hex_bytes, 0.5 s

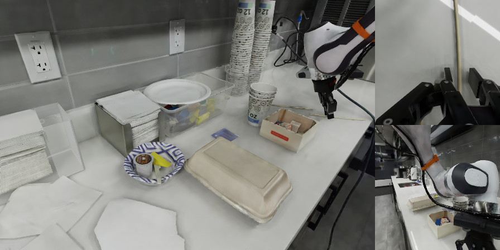R 575 407 766, 43 90 -7, -18 1 -98, 28. Camera 422, 2 53 85, 100 -4 0

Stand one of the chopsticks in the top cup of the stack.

7F27F07FC80A7F57FFFF6
